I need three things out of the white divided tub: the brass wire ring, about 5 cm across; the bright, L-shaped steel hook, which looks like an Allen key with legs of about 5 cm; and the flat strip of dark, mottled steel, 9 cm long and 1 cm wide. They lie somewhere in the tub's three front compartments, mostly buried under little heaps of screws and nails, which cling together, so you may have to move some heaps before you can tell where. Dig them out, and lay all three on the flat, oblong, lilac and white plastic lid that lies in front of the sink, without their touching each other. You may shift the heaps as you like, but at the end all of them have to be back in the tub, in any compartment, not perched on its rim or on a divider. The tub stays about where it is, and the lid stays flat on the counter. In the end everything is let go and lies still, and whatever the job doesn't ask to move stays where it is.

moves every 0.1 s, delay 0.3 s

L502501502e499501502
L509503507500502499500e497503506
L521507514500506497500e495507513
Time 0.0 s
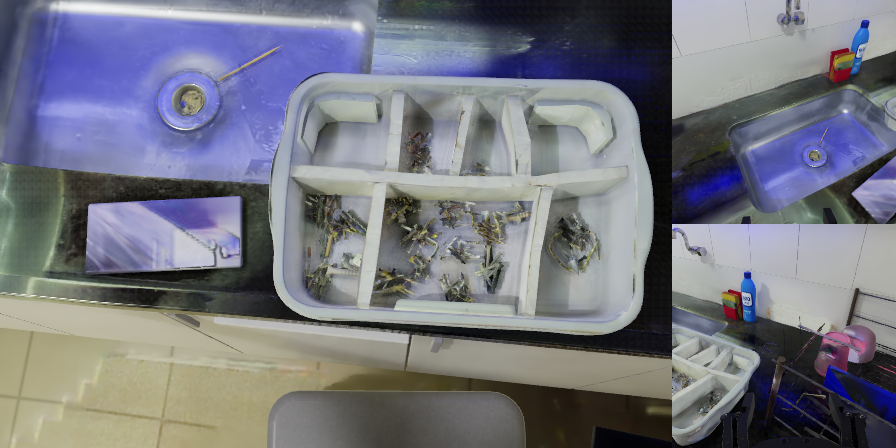C575 R605657280465525590593497537070e592687168 L368658312540558571587500451071e378637193

L532510522499508496500e492510521
L543512528499511495500e491512527
L555511532499513495500e491513534
L566511534499516495500e492513540
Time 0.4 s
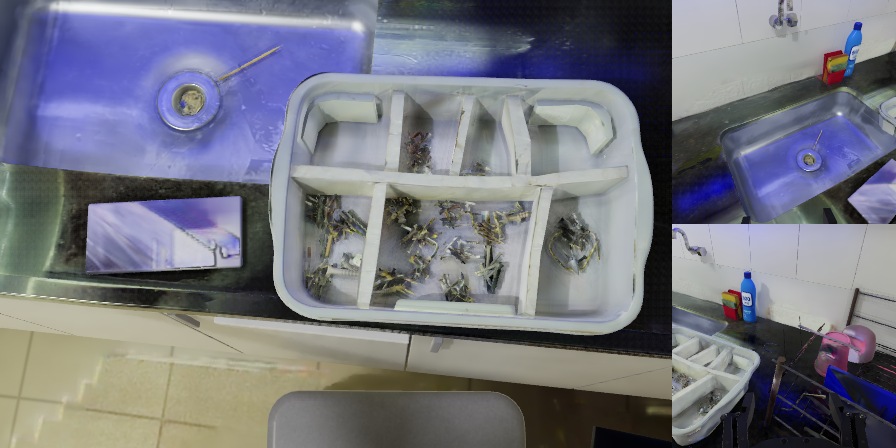C575 R605657280465525590593497537070e592687168 L373660316544558569585498447071e376639197

L577508534499518495500e494511546
L586506531498520497500e497509552
L595502526498522499500e501505557
L602499520499523501500e506499560
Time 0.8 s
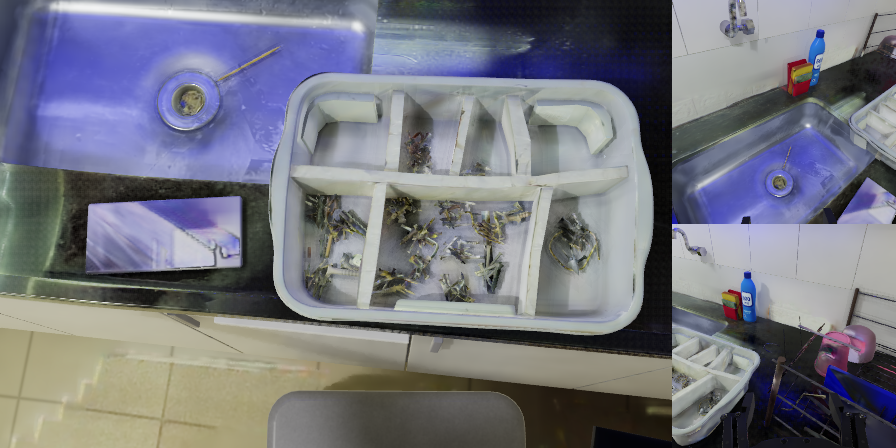C575 R605657280465525590593497537070e592687168 L396665328560555557573491432071e374643211

L606499512498524503500e512494562
L608499502498525506500e518487563
L606499492499526509500e524480561
L601501483500525512500e531474558
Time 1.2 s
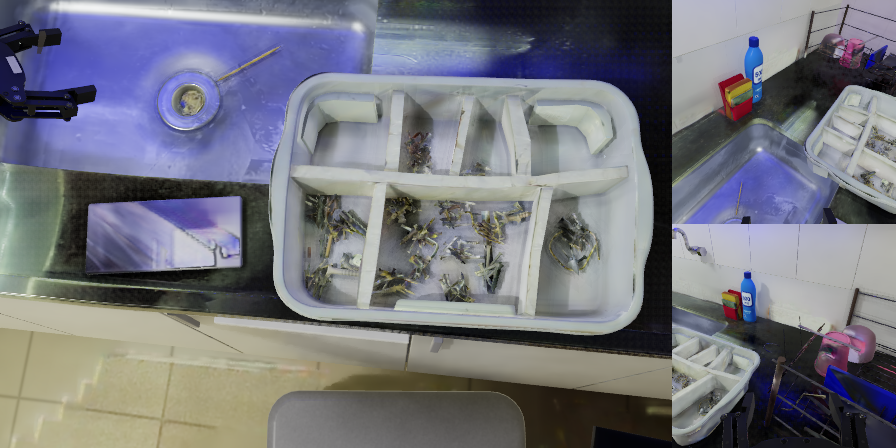C575 R605657280465525590593497537070e592687168 L435667337575557535549488414071e375645233

L594505475501524515500e537469553
L585509469502523518500e542465547
L573514466503522520500e547461541
L561518465504520522500e550459532
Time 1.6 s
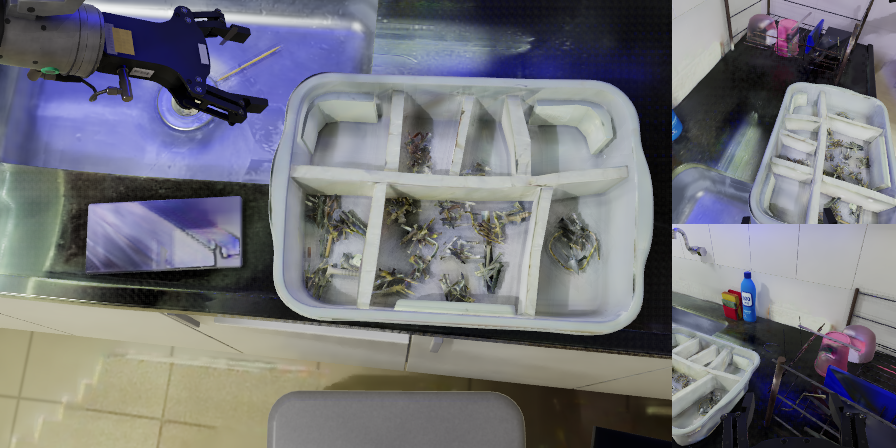C575 R605657280465525590593497537070e592687168 L476668332574567507519491402071e386637257

L548522466505517523500e552459524
L536524469506516523500e553460516
L525525473507514523500e552462509
L515525477508511523500e551466503
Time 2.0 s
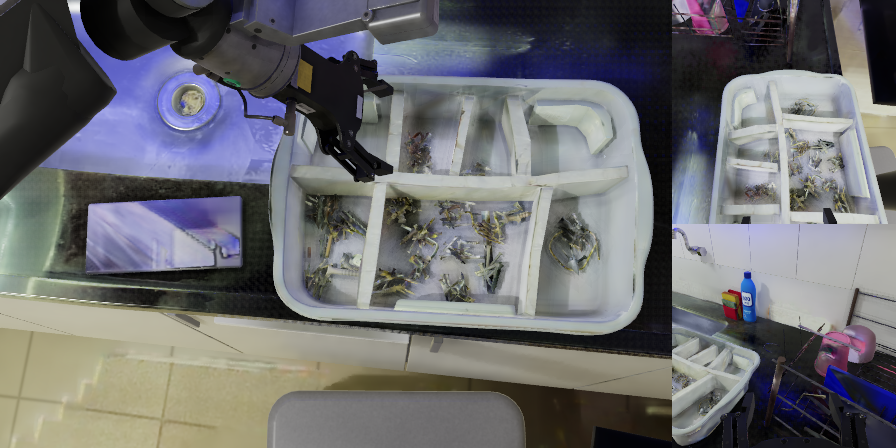C575 R605657280465525590593497537070e592687168 L504675318551585492491496400071e405622272

L507523482508510522500e548469499
L501520487508508520500e544474495
L497517492508506518500e539478493
L495514495507505515500e533482492
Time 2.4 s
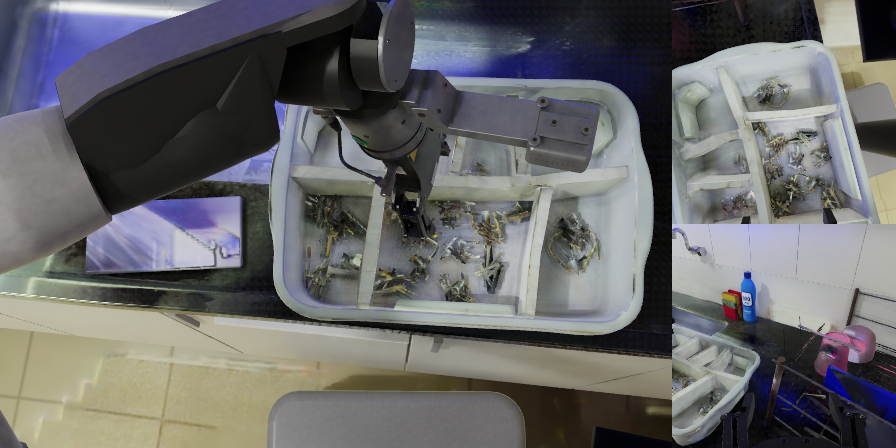C575 R605657280465525590593497537070e592687168 L513685307521598495474500403071e426608275

L494510497506504512500e527487492
L495507499504503509500e519491494
L497504500503502505500e512495496
Le505498498
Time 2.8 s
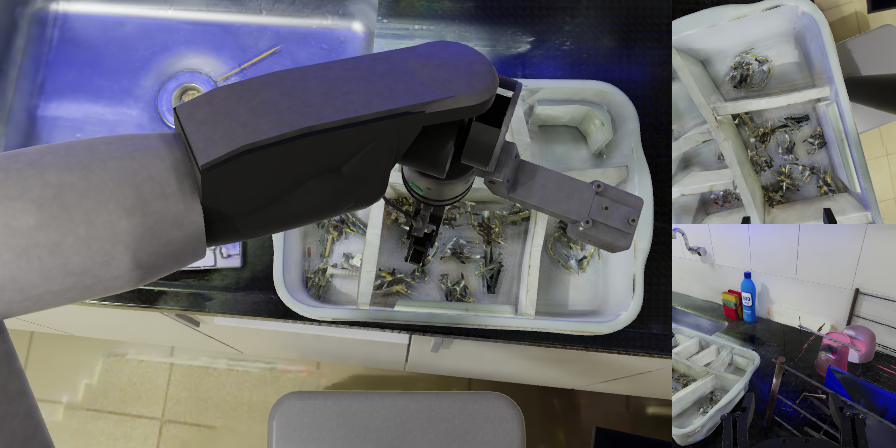C575 R605657280465525590593497537070e592687168 L512691304498600504466503406071e440600273

hold
hold
hold
hold
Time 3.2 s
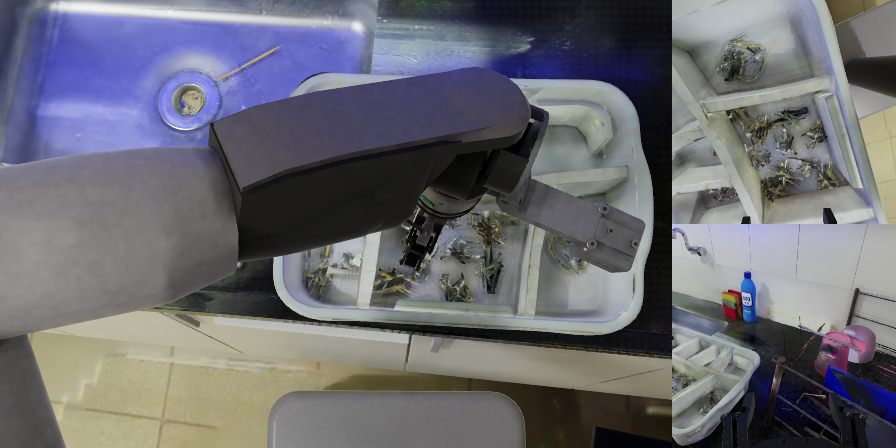C575 R605657280465525590593497537070e592687168 L511693304492599508463504407071e445598272

L500512500499500501462
L501523501499499502462
L501531501498499503475
L501531501498500503493
L501530501499500503500
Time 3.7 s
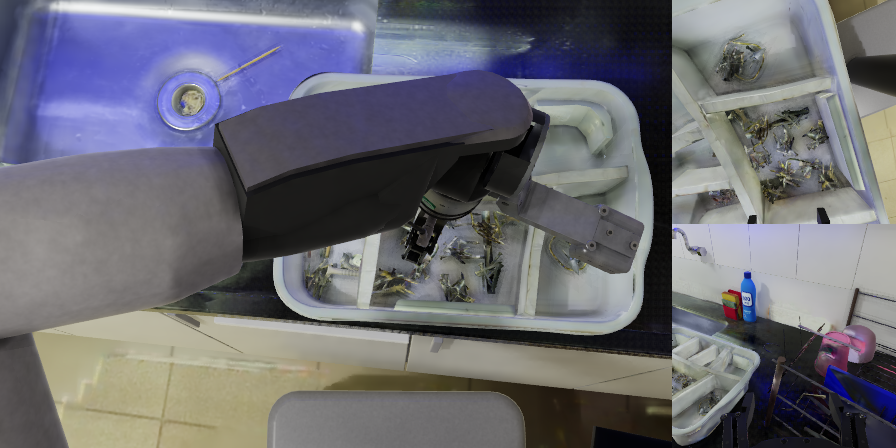C575 R605657280465525590593497537070e592687168 L511695304491599508463504407049e446599272

L501530501499499503500
L500525501
L499519501e498516510
L498512501e495513508
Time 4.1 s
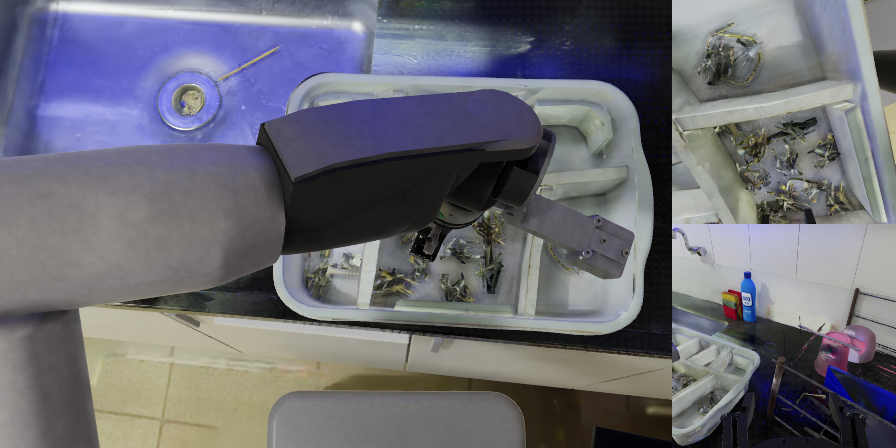C575 R605657280465525590593497537070e592687168 L511707305487599507464501407033e450605277

L500509499
L500505500
L501503500
L501503500
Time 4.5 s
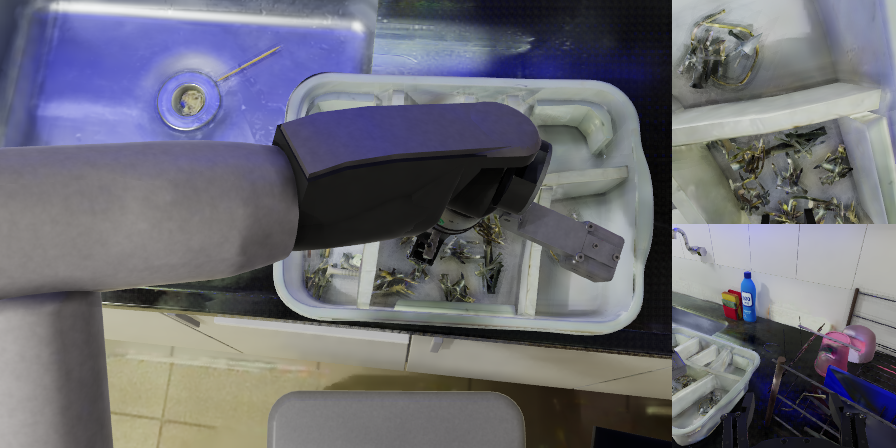C575 R605657280465525590593497537070e592687168 L510714305485599506464501407033e451610280

L500503500
L500503499
L500502499
hold
hold
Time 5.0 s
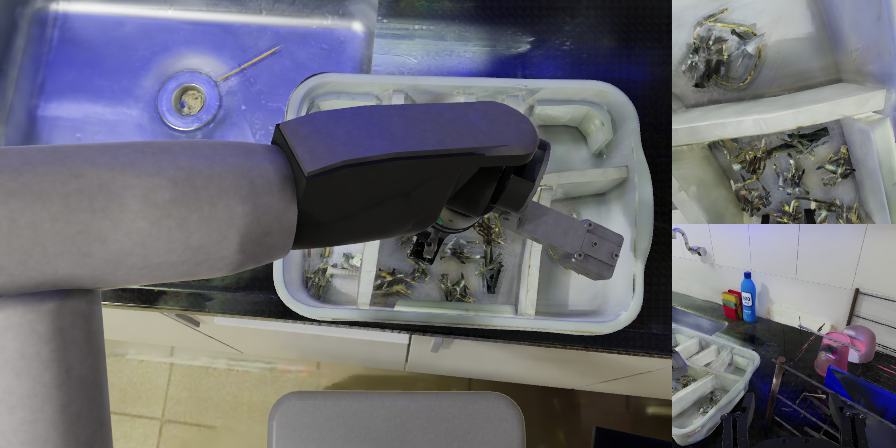C575 R605657280465525590593497537070e592687168 L510714306485599506465501407033e451610280

L500501500
hold
L500502500500500500493
L500502500500500500493
L500502500500500500469
L500502501500500500472
L500501501500500500474
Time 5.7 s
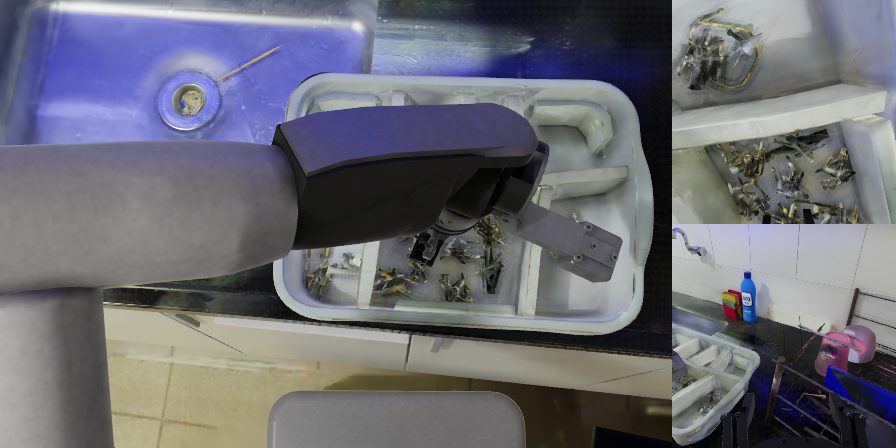C575 R605657280465525590593497537070e592687168 L510715305486599506464500407029e451611281

L500501500500500500474
L499502500500500500474
hold
L500498500
L501494500
L501491499
L502490500500500500475e497497499
L501493500500500500492e497499500
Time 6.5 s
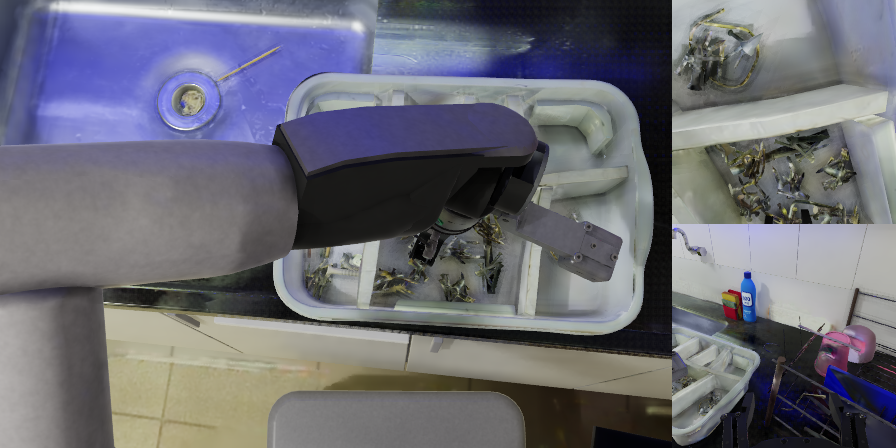C575 R605657280465525590593497537070e592687168 L510715305486599506464500407026e451611281

L501497501
hold
L500500500
hold
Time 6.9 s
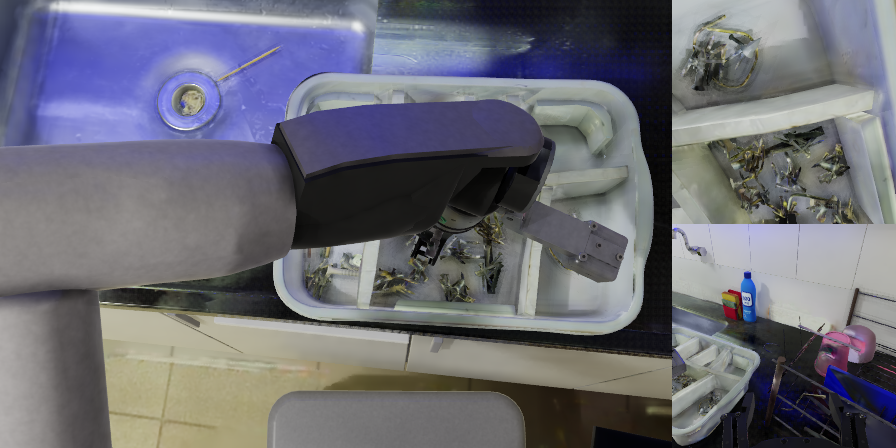C575 R605657280465525590593497537070e592687168 L511712305485599506464500407000e451610280

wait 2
L500498500499500498530
L499496501499499497530
L499497500498498496523
L499498499498499495505
L499499500498499495500
L499499499497498495500
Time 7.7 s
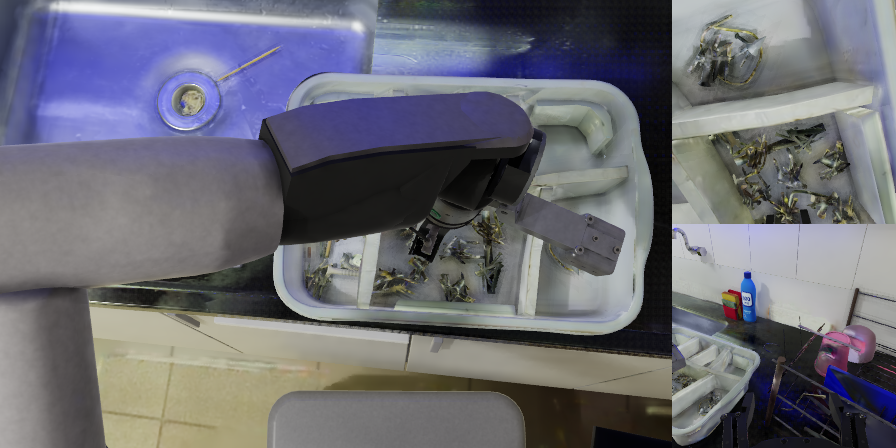C575 R605657280465525590593497537070e592687168 L511711306488599504465500406027e448610280

L500506499498499497500
L499512499
L499512498
L499509499
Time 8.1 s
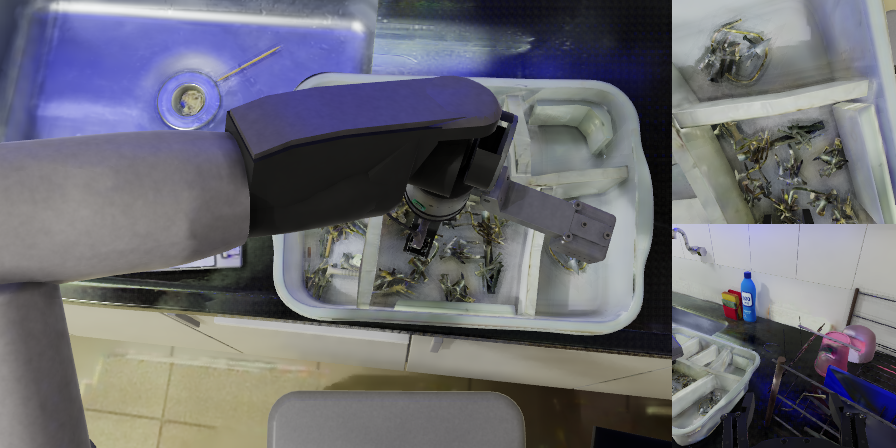C575 R605657280465525590593497537070e592687168 L510711306495600501467499406029e443611281

L500505499
L500503499
hold
hold
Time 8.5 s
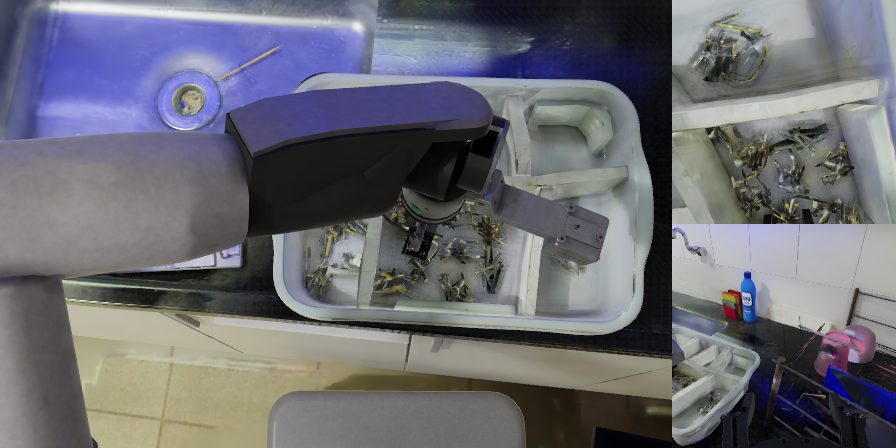C575 R605657280465525590593497537070e592687168 L510714306495600501467499406029e443614282

L500503500
L500505500
L500504500500500500492
L500502500500500500492
L500502500500500500473
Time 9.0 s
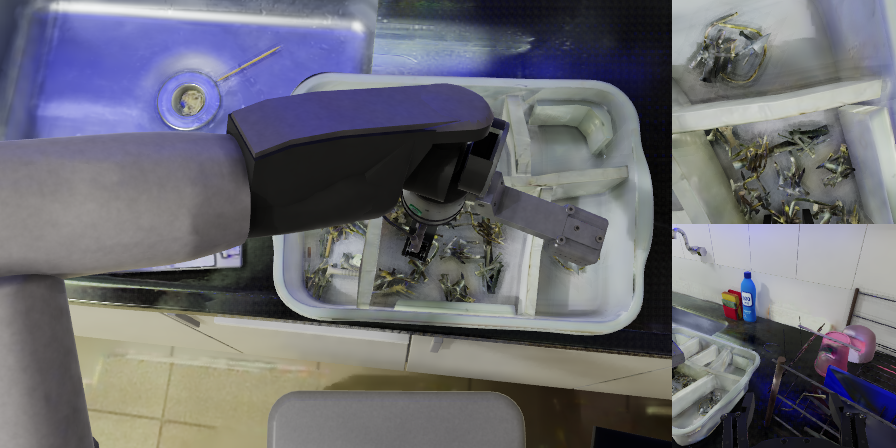C575 R605657280465525590593497537070e592687168 L510715306495600501467499406029e443614283

L499503500500500500477
L499502500500500500486
L499502500500500500486
L499502500500500500486
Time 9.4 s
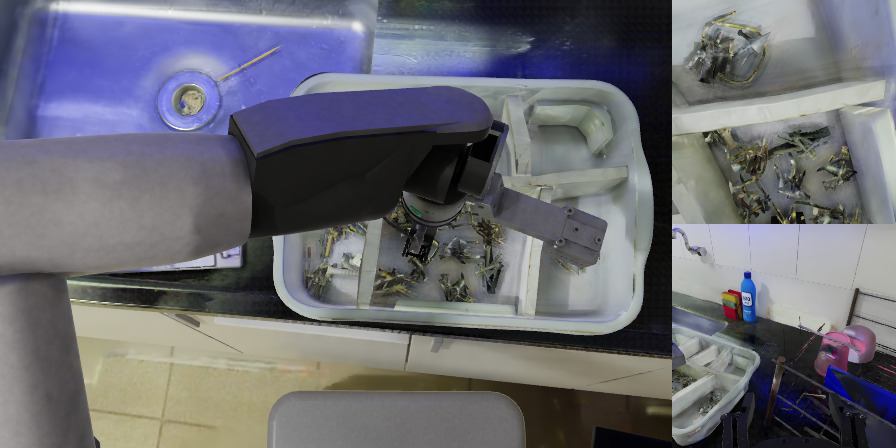C575 R605657280465525590593497537070e592687168 L510716306495600501467499406015e443615283

hold
L500498500
L500495500
L500490500
L501487501
L501491501
L500496501
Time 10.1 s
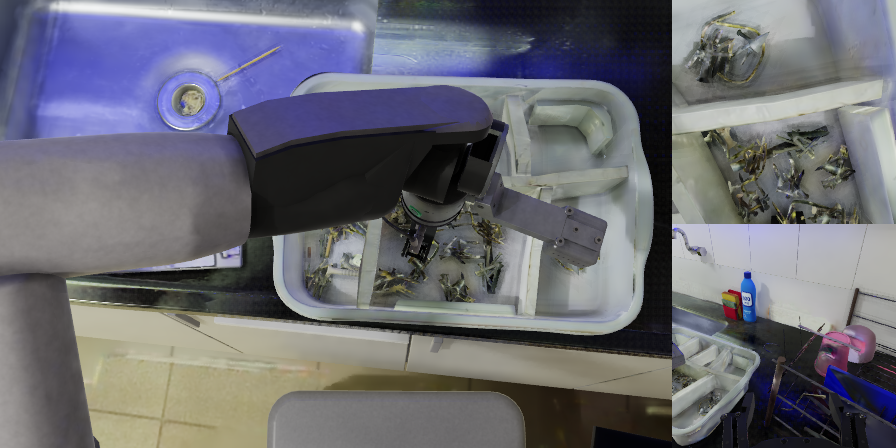C575 R605657280465525590593497537070e592687168 L510715305495600500467499406015e443614283

hold
hold
hold
hold
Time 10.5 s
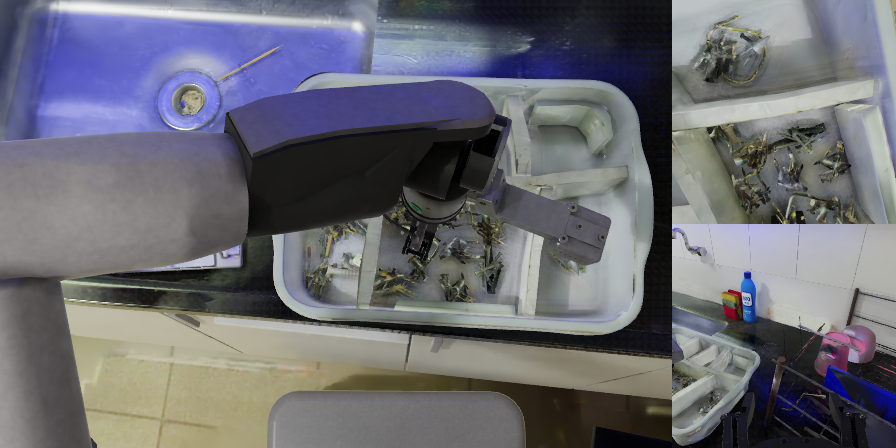C575 R605657280465525590593497537070e592687168 L510713306495600501467499406015e442613282

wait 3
L488501490500492501490
L475503481499484502490
L481507485499490501490
L494510494e501496498
L500506498500500500514e508492497
L497501503501500502511
L499500502500500501509
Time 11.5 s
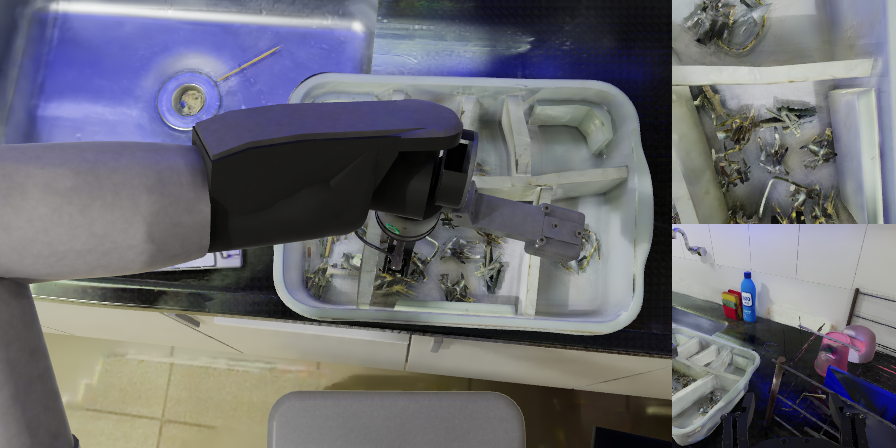C575 R605657280465525590593497537070e592687168 L504714301494600499481498402015e437614282

hold
hold
hold
L500493501
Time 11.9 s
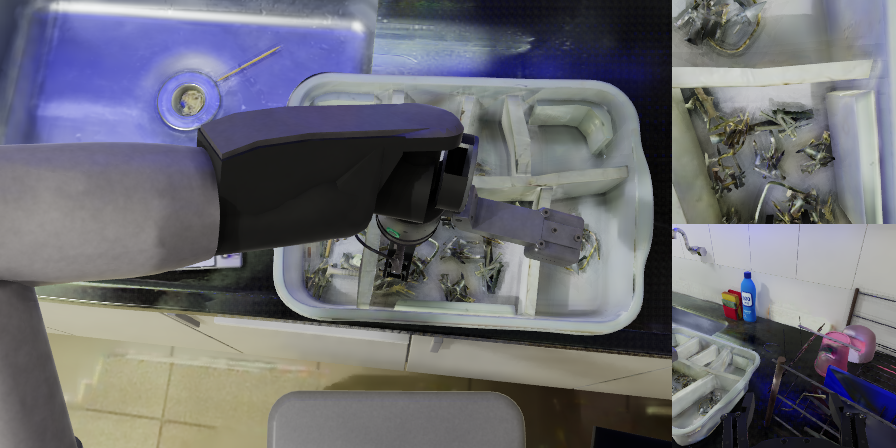C575 R605657280465525590593497537070e592687168 L504715300493600499480498402025e438612281

L501485501
L509487505500509499486
L516493509500517499486e519487494
L517497510500519500490e521492497
L517497512500519500500
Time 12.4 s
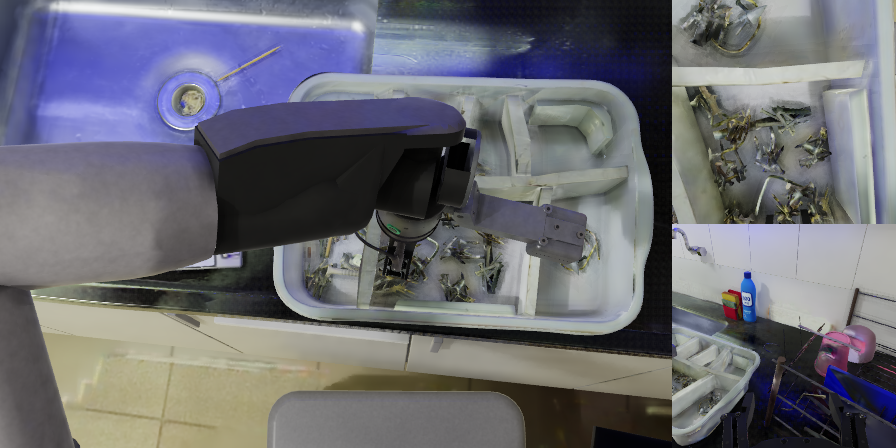C575 R605657280465525590593497537070e592687168 L504712301493600499478497403023e439610280

L510499506499511500500
L502500502
hold
hold
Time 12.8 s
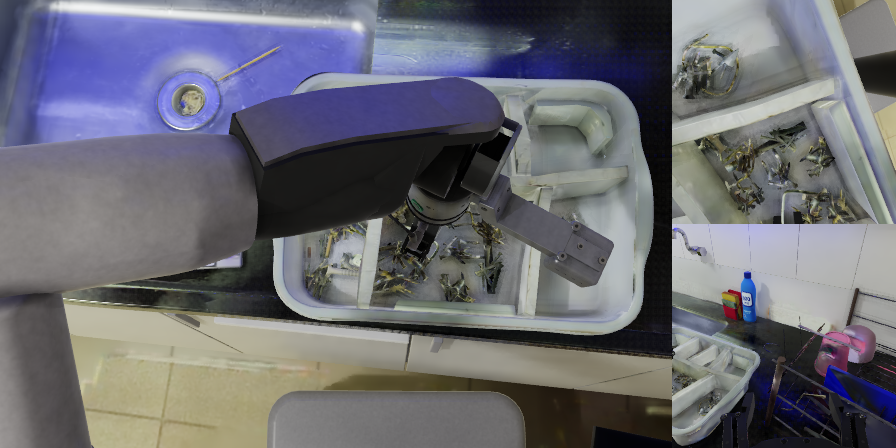C575 R605657280465525590593497537070e592687168 L511710304494600500454497411011e446607279

hold
L500502501500501500500
L501504501500502500500
L500510499
L500515498e496514508
L499513498e494515509
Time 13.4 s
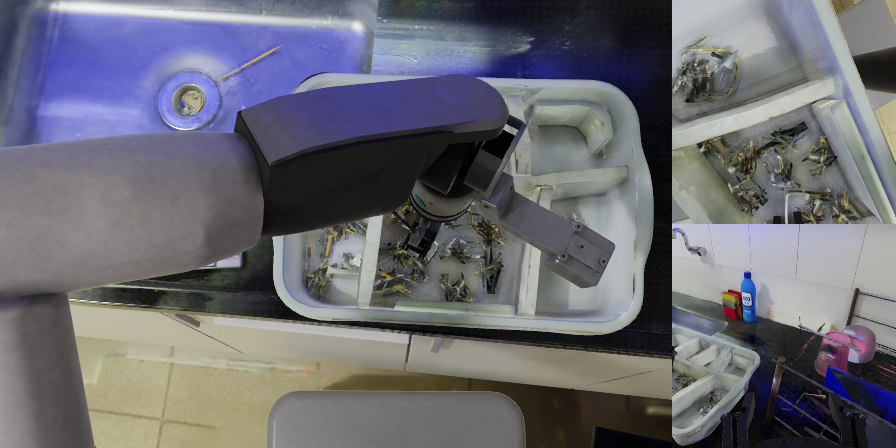C575 R605657280465525590593497537070e592687168 L511711305494600500452497413011e447608279

L500510496
L500505497
L500503498
L500502498
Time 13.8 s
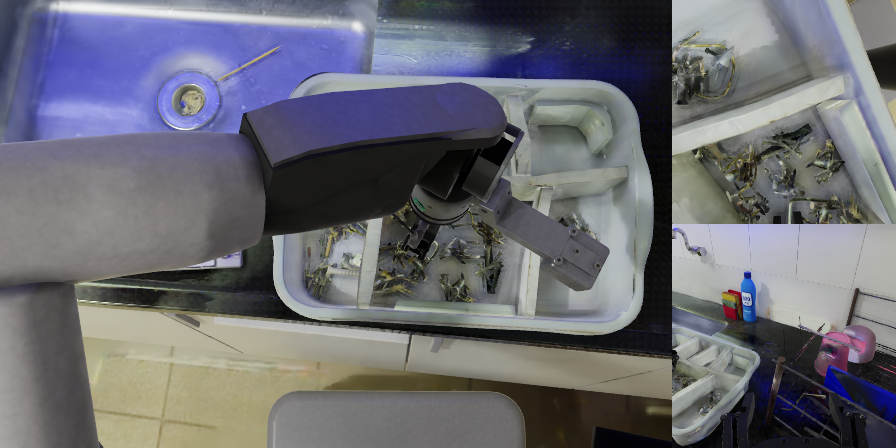C575 R605657280465525590593497537070e592687168 L511715305494600500451497413011e446611281

L500502498
L500501498
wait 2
L500504499
L500506500
L499506500500500500489
L499505500500500500489
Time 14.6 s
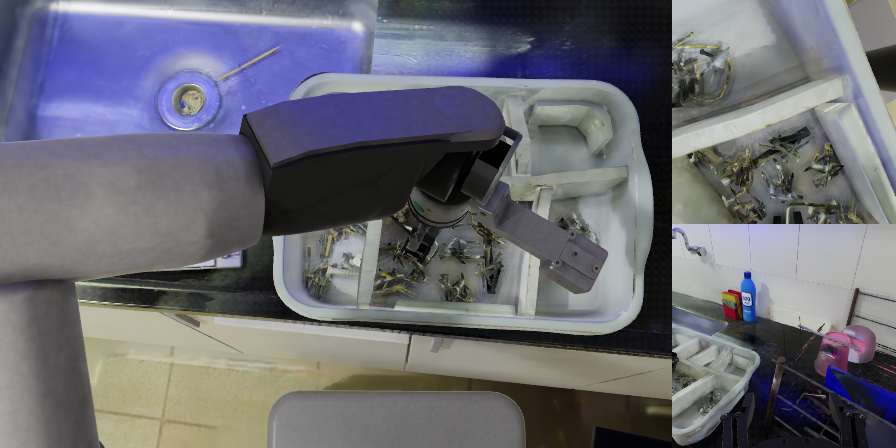C575 R605657280465525590593497537070e592687168 L511716305494600500451497413011e446612282

L499503499e496508504
L499502499e496507503
L500502499
L500502499
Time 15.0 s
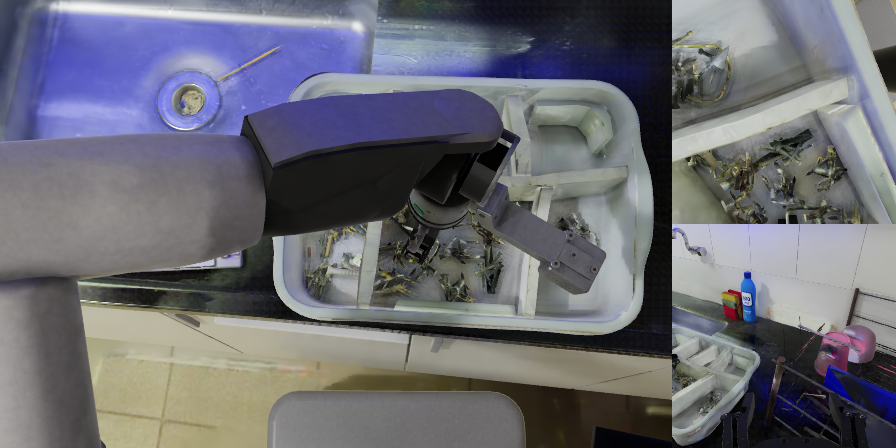C575 R605657280465525590593497537070e592687168 L511717305494600500451497413002e446613282

L500499499
L500496499
L503493497497500496499
L506490497496500491499
L507488497494500488499
